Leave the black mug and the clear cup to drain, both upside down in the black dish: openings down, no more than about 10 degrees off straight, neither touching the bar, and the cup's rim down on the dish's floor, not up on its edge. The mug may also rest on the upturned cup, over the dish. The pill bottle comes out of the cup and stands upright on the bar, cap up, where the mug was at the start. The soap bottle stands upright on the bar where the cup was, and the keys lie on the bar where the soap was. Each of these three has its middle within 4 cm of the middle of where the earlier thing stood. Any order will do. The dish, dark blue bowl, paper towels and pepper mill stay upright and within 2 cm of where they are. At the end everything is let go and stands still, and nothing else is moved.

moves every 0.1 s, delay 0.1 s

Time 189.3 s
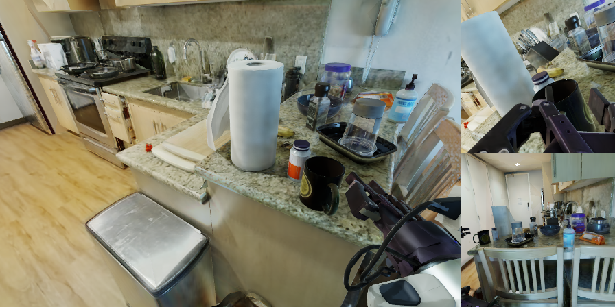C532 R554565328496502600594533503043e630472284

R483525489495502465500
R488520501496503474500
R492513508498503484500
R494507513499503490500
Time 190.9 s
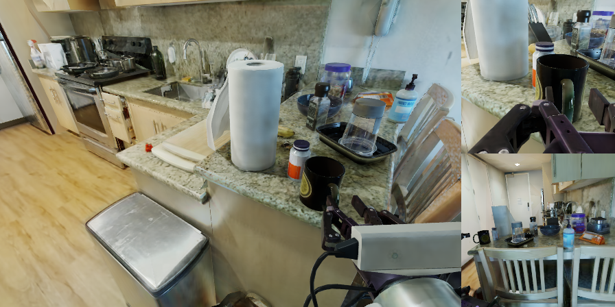C532 R549573328499507600600499501043e620476289

R501499499
R501499499
R501499499
R501499499
R501499499
R502499502
R502499506
R502500515500499501500
R502500523
R502501530
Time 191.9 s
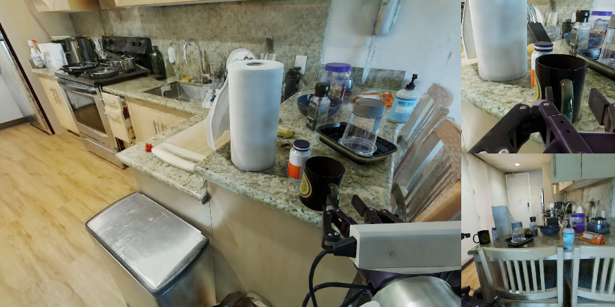C532 R550573330501507600600499499043e620476290

R501501534500496501500
R500502530500496501500
R501501524499495500500
R500500516499495500500
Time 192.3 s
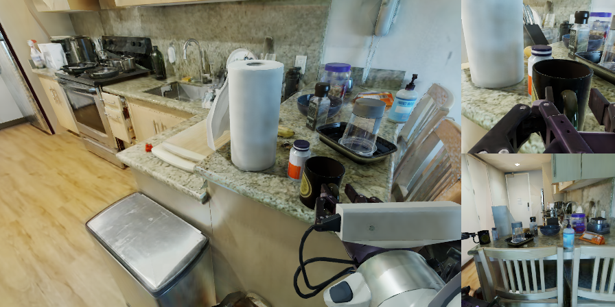C532 R550574339502506600600499498043e620476292

R499499510499495501500
R499499506499495501500
R499499504499496500500
R499500504499496500500
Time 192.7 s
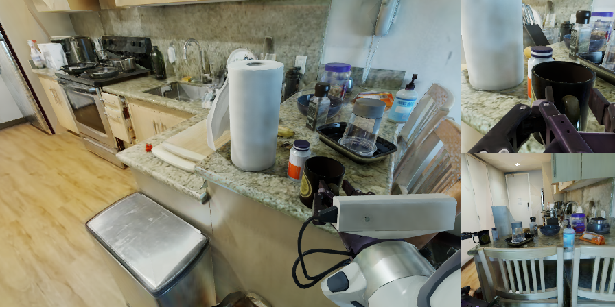C532 R550574341501506600600500499043e621476292

R499500504499496500500
R499500504499496500500
R500499503500497500500
R501498502
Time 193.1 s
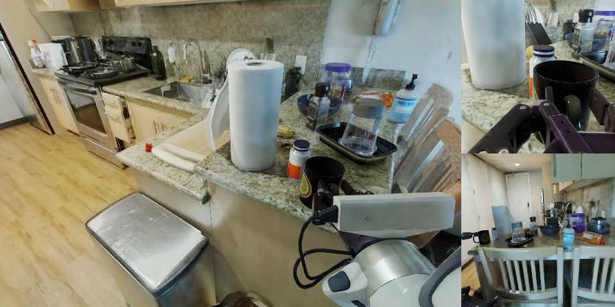C532 R550574341499507600600500501043e622475292

hold
R500500500500499500460
R499501501500500500460
R499501501500500500460
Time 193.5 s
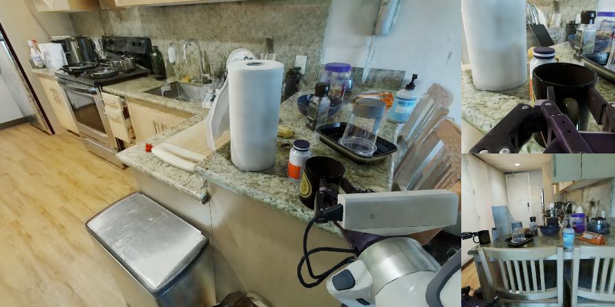C532 R550573342497506600600500503030e624474291

R500501501499500500469
R500501501499500500478
R500502501500500500484
R500502501500500500484
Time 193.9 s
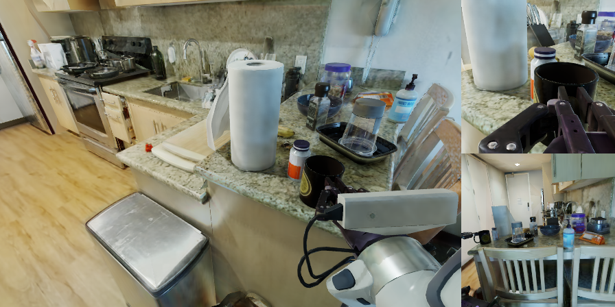C532 R550573342497507600600500503015e624474291

R500502500500500500484
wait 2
R500498500
R500495500
R500486500
R500476499
R500468499
R502459498
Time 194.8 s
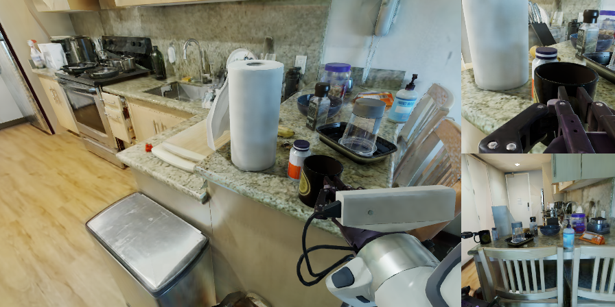C532 R549572342496508600600499504015e626473290

R505460497
R506464496
R507473496
R507481497
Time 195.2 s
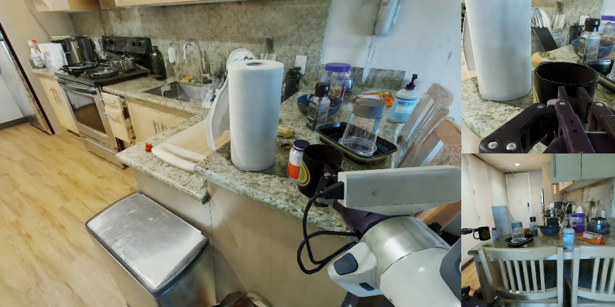C532 R548565342495508600600500505015e631471287

R507486497
R506489497
R505489497
R505488497
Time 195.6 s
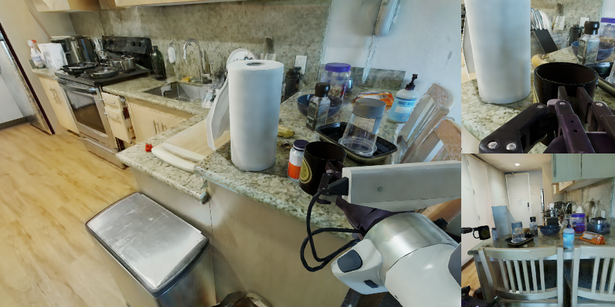C532 R549564342495508600600500505015e634471286

R504488497
R502490496
R501493496
R501497497
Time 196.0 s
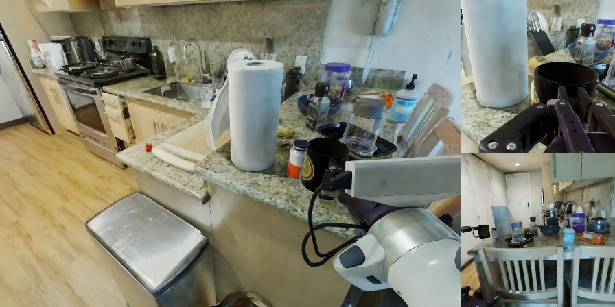C532 R550561342497508600600500503015e635470285

hold
hold
hold
hold
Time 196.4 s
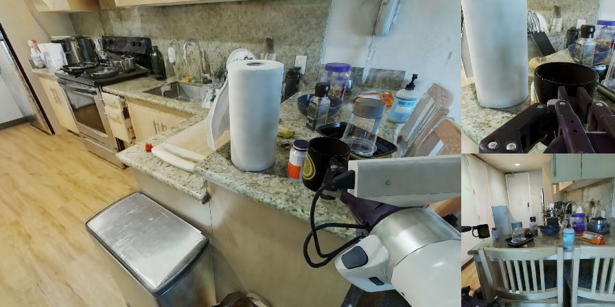C532 R550561342497507600600500503015e636470284

hold
hold
R499502500
R499502500
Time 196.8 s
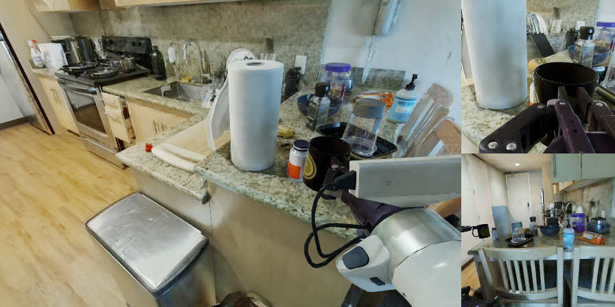C532 R551561341497506600600500503015e636470284

R499502501
R503499501500501504490
R508496500500501509490
R521488500500502521490
R533480500501503531490
R546469500502503542490
R554462499503502549490
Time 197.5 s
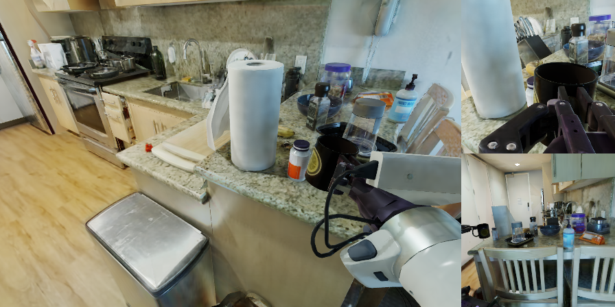C532 R557558342500505600597522498015e642470280

R559458499503502554490
R563456500503501556490
R561457506504502557490
R559458512505502557490
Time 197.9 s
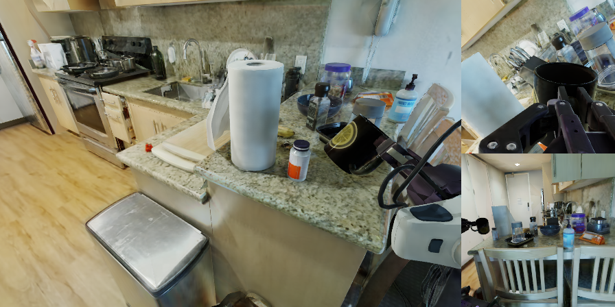C532 R573547341504502600574567496015e662470270

R552461525506504556490
R545464536506506556490
R537469547507508555490
R530471554508509554490
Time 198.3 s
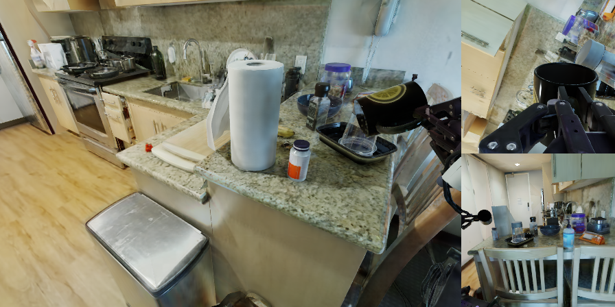C532 R588536349512498599528596499015e679475261

R521478557509507553490
R514484557510505553490
R505494553511501553490
R499500550513498553490
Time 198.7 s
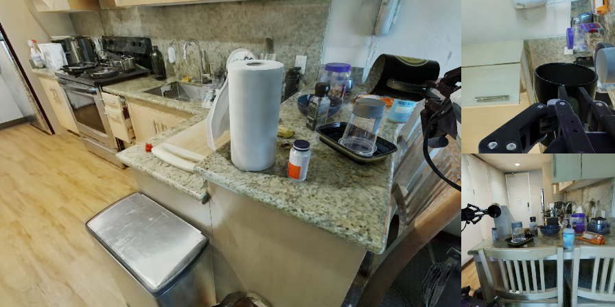C532 R596530364523497597476597509015e678476257

R494507548513496553490
R491512548513495553490
R490515549513495553490
R490516550513495553490
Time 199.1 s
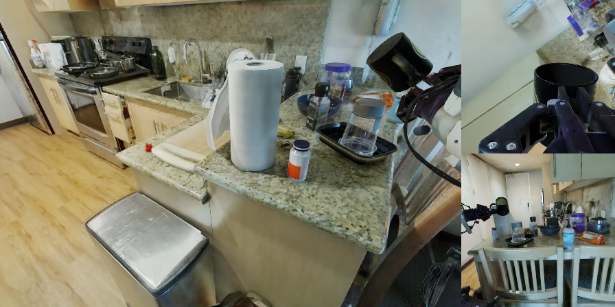C532 R598531376523493597430569521015e671474259

R489517550512495552490
R490518549512495551490
R490522544510496544490
R491525538508496537490
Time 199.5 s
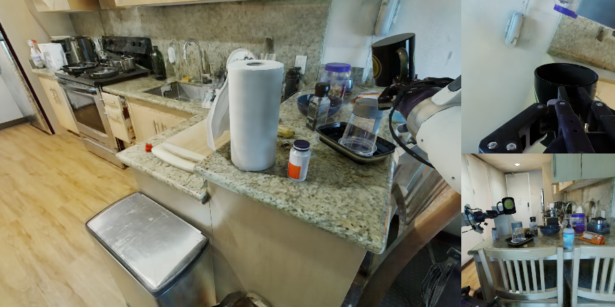C532 R598536387523492597406523525015e661470267

R491528528505497525490
R492530520503498515490
R492525514502498508490
R493519511501499504490
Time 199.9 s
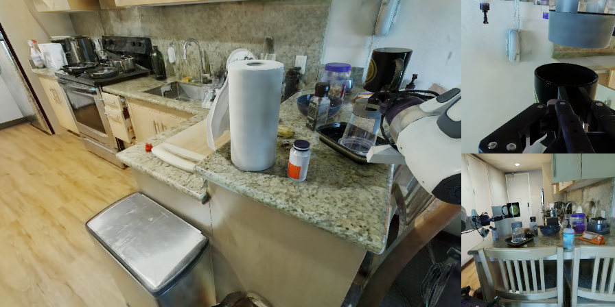C532 R597544392524493597403502524015e654468275

R493511509
R493504508
R493500507
R494499507
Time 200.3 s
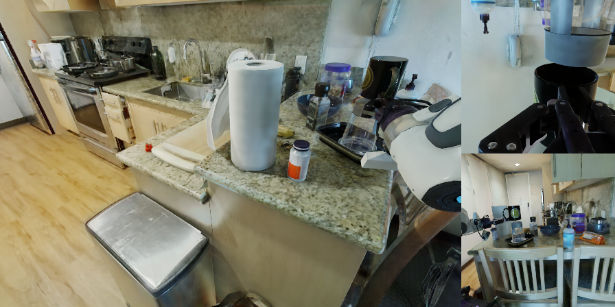C532 R597547393525493597403501525015e651468279

R494499506
R495500506
R496500505
R497501504
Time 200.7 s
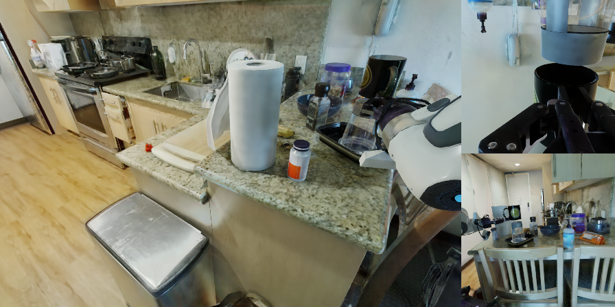C532 R596546394524492597403500524015e650468280

R498501503
hold
hold
hold
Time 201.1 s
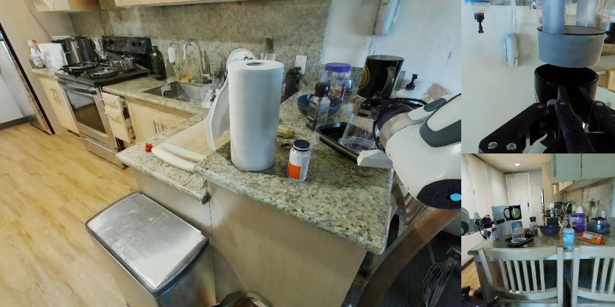C532 R595547395523492597403500524015e650468281

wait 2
R501501499
R501502499
R501504499
R501507500499499500490
R501510500
R501512500498500500490
R502511500
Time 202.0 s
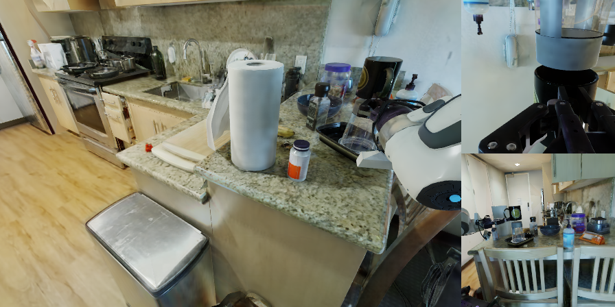C532 R595548395523493597403500523015e649468281

R502510500
R502509500
R502507500
R502505499
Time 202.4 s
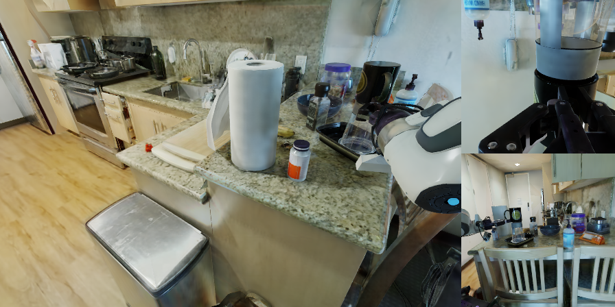C532 R595551395523494597403500523015e648468283

R501503499
R501501499
hold
hold
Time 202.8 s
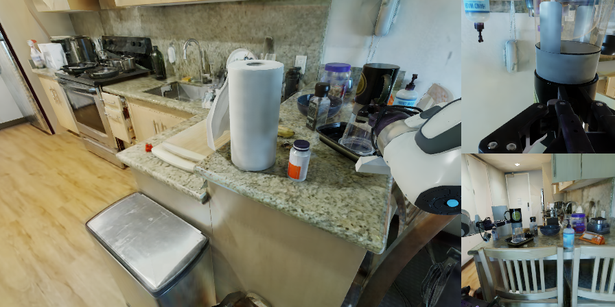C532 R595551395523495597403500523015e648468283

hold
hold
hold
hold
hold
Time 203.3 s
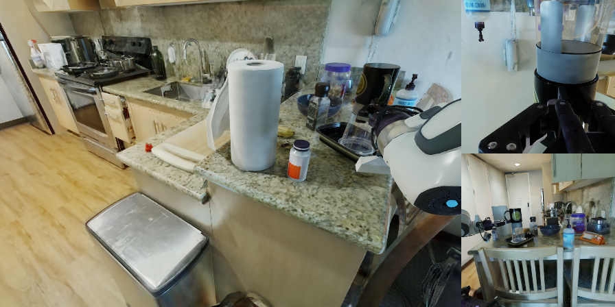C532 R595551395523494597403501523015e648468283

hold
R501501500500500501528
R501501500500500501528
R501501500500500500528
R499503499499499500519
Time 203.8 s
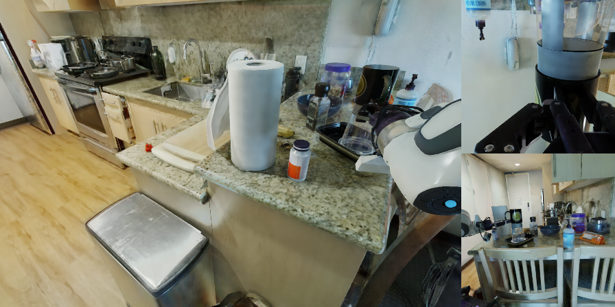C532 R596550395524493597403500524033e647468283

R499504499498499500511
R499504499
R500504499
R500504499
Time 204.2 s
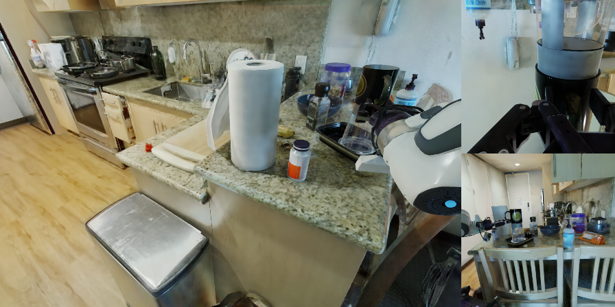C532 R596550395524493597403500524043e647468283

R500504499
R500503500
hold
hold
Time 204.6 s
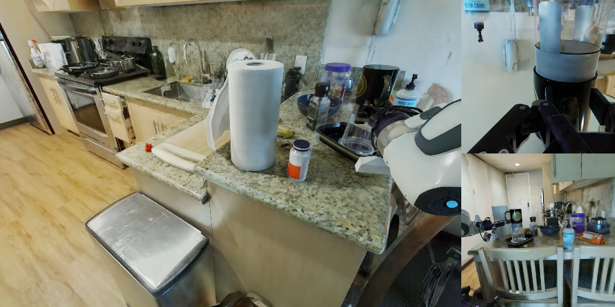C532 R595551395523494597403500523043e648468283

R502500500
R502499500
R502499500
R501499500
hold
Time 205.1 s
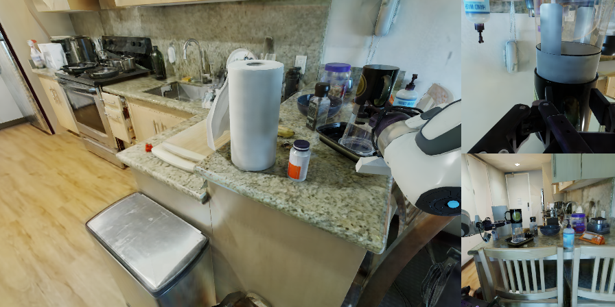C532 R595552395523495597403500523043e648468283

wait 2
R499500496
R498500492
R496500482
R494499472
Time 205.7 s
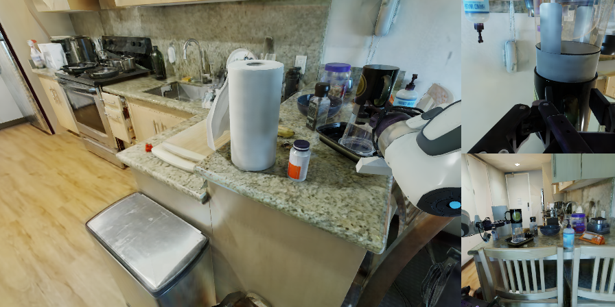C532 R595552394522495597402500522043e648468282

R500496461498505501500
R507491453497508502500
R524481450493516503500
R539473450490522505500
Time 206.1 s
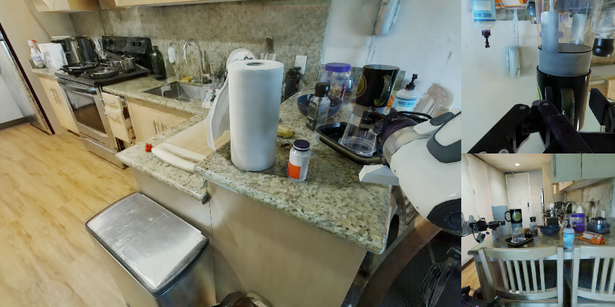C532 R595552383527501596404498527043e653469276

R555468462487523506500
R564466473486522506500
R571473497487515506514
R573482515487508505514
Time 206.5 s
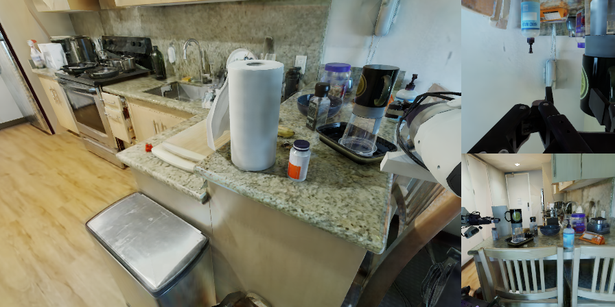C532 R610543375547515587412497548046e667472264

R573493533489499504524
R572497543490494503515
R570500551492491502524
R568501553493491502517
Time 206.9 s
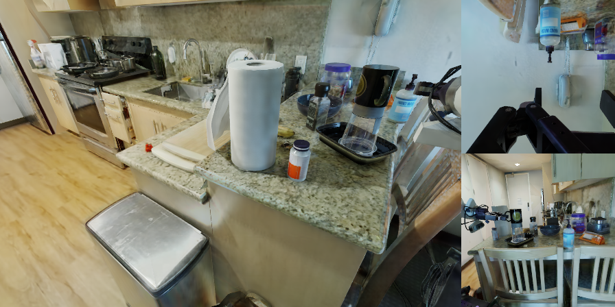C532 R627541386544526586411497546068e680477256

R559507557493494502514
R550513562492497502506
R538523569491501501505
R529529579490504501500
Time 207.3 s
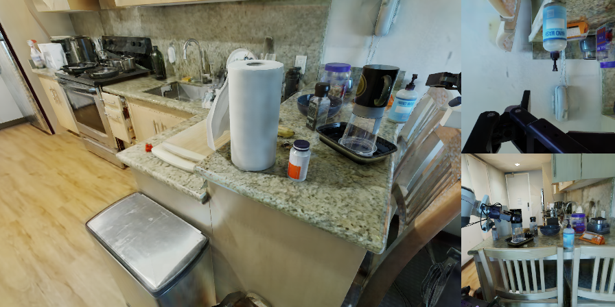C532 R645542400535533588408495539087e683480253

R523536589489507500500
R519542596490508501500
R517545600490509501500
R516547601491508501500
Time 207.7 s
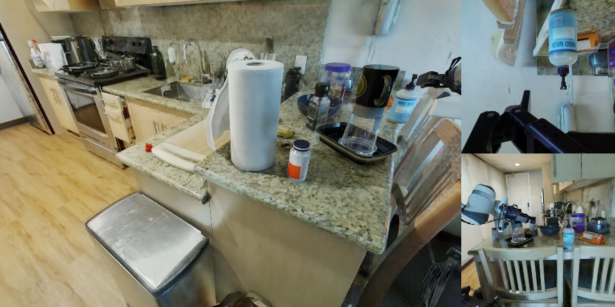C532 R654551422538543582410497544087e673471275

R515544593493507500500
R514541585494507500500
R510534566496506501500
R507526551498505501500
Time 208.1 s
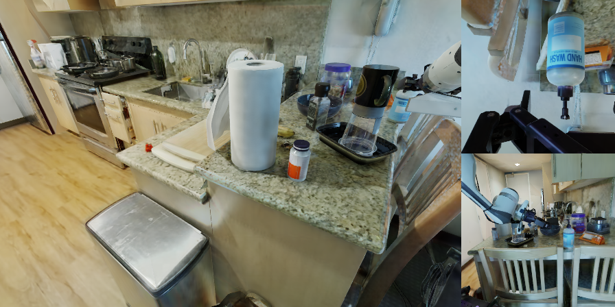C532 R659561443542549576412501548087e660468298

R504518534499504501500
R503511522500503501500
R502507514500503502500
R502505510500503502500
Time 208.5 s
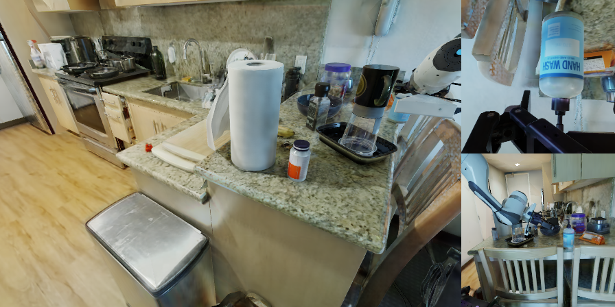C532 R659564449543550576412502548087e655470307

R502505509500503502500
R502506509
R501506508
R500506506
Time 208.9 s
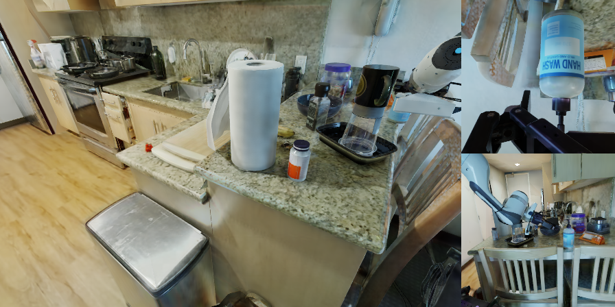C532 R660564450543550575413500550087e654470309

R499504504
R498502502
hold
R499498499
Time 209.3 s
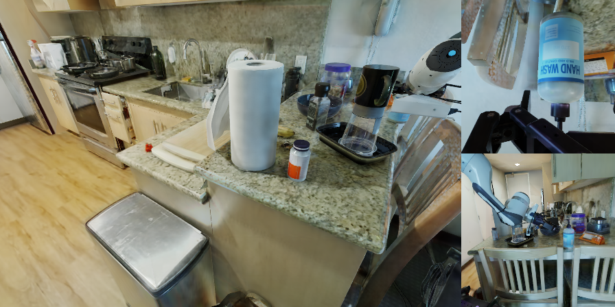C532 R659566452544550574414500551087e653471311

R500498498
R501498498
R501498498
R500498498
R500498498
R500498498
R500498498
R502500501
R504503504
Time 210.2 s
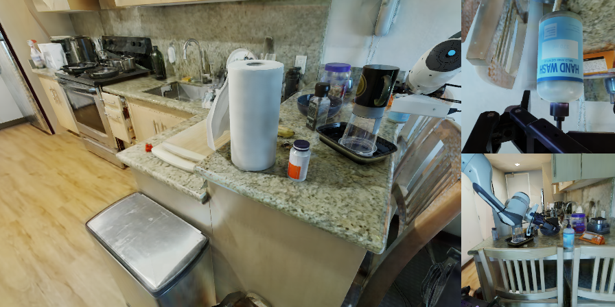C532 R660565452544550574414500551087e653471311

R509510512
R513515520
R518522530
R521527537
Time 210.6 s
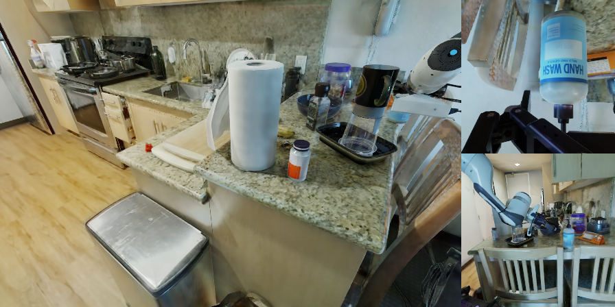C532 R662567454544551574414499551087e652472314

R520528539
R518527539
R513522534
R509517530501498498500
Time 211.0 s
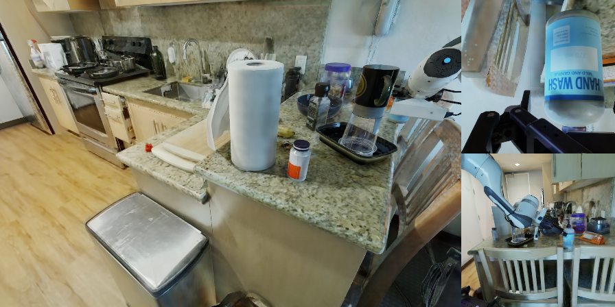C532 R668574462544552573415499552087e649476322

R506512523501498498500
R504508518501498498500
R503505513
R502504510
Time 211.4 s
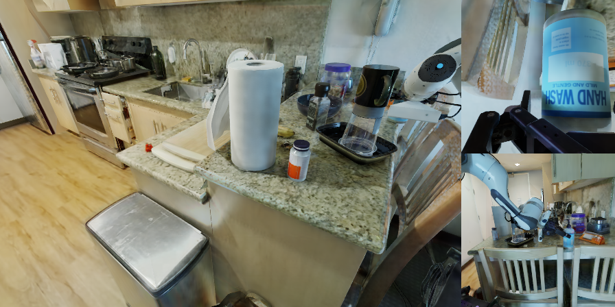C532 R669576466544551574415499552087e647478327

R501502507501498499460
R500502505501498499460
R501502505501498498460
R501502505500498498460
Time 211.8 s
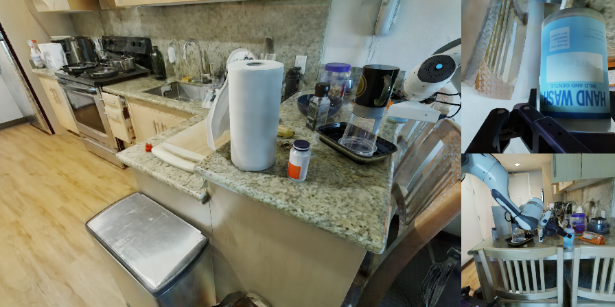C532 R669576466544551574414499552067e647479328

R501502505500498498460
R501502505500499498460
R501502505500499498460
R501502505
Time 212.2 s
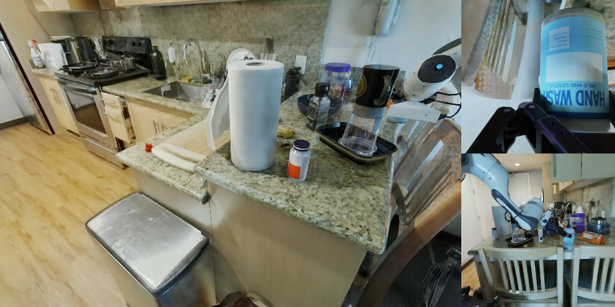C532 R669576466544551574414499551066e647479328

R501494504
R501487503
R500472502
R500457501
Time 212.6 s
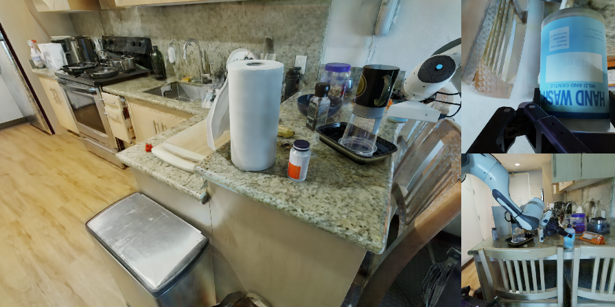C532 R670576467544551574414500551066e647479328

R499451501
R498450498
R499461495
R499473493
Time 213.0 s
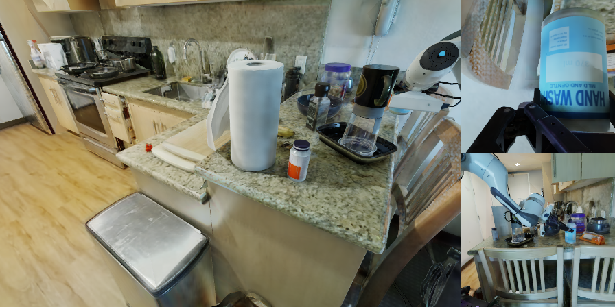C532 R670566469544550575414500551066e648478326

R500483492
R500489492
R499490492
R499490492
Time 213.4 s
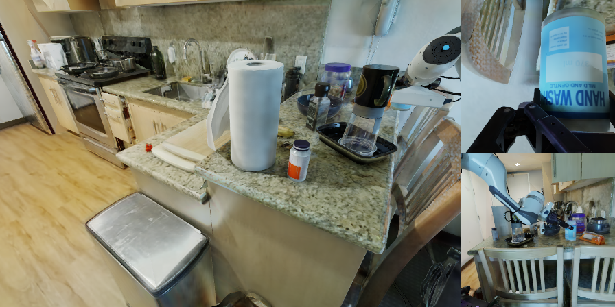C532 R670564470544550575414500550066e649477324

R499490492
R500492492
R502494494
R502498496
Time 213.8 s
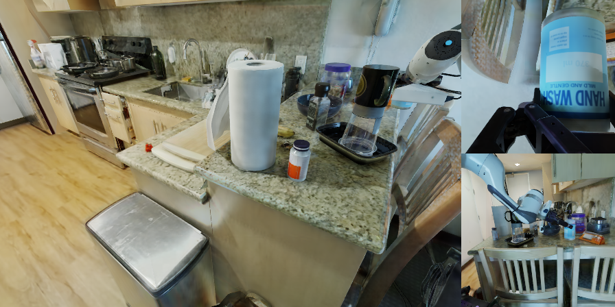C532 R669562468543550575413500550066e650476322

R502500498
hold
R501501502
R500500503
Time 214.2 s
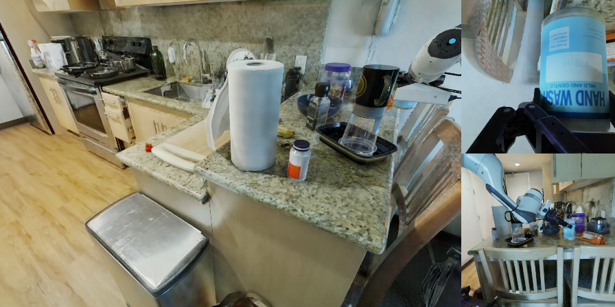C532 R670562467544550574414500550066e650475321

R500500503
R500500503
R500501503
R500501503
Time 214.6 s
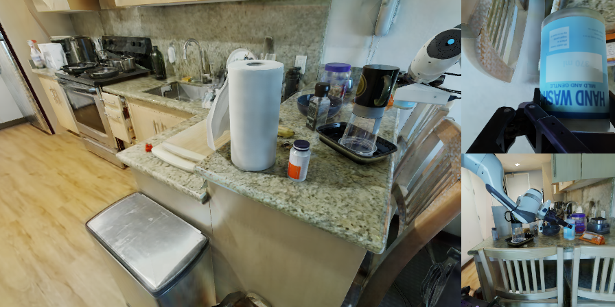C532 R670561467544550574414501551066e650475320

R500501503
R500501503
R497500496
R494499490
R487496471
R481493453
R473489431
R469484415501499502490
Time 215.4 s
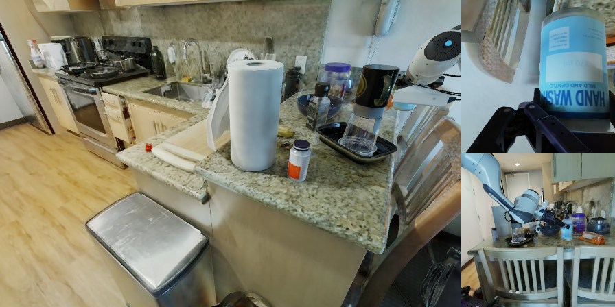C532 R666562460546550573414502552066e652473314

R467481405502498502490
R467480400502498502490
R468480398502498502490
R468482398
